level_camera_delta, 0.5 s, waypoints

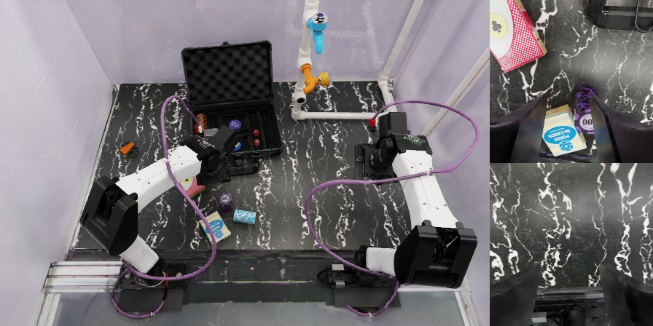R 343 813 420, 3 94 33, 100 0 -9, 61. L -113 851 443, -10 91 41, 99 3 17, 46. Camera 954, -2 86 51, 100 2 0

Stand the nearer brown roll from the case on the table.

R500500500500500500501 L443507690557493510499
